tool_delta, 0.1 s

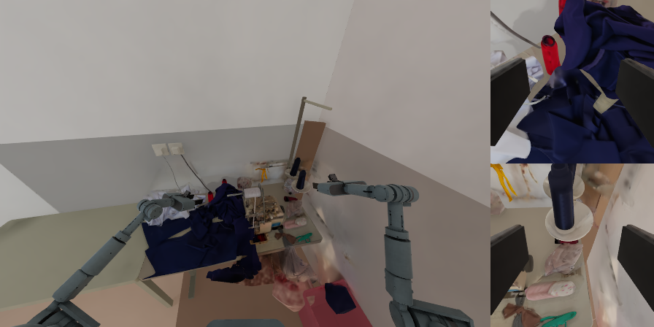R 401 495 534, -4 62 79, 99 -5 9, 72. L -306 660 585, 38 63 67, 87 -1 -49, 70. Base. Head 0 34. Camera 889, 0 56 83, 100 0 0

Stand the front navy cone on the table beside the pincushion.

R500500500500500500499 L500500500500500500499 B510503500
